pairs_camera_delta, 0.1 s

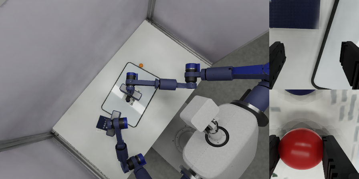R -26 36 1256, -1 15 99, -87 -49 7, 28. L -125 221 1149, 0 16 99, 27 -95 15, 40. Camera 1277, 0 -15 -99

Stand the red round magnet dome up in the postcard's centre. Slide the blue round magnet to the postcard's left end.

R: position x=+0 y=+1 z=+6 rotation rx=+0.0 ry=+0.0 rz=+0.2 grip=-5 | L: position x=+2 y=-2 z=-1 rotation rx=+0.5 ry=+0.1 rz=+0.0 grip=-1
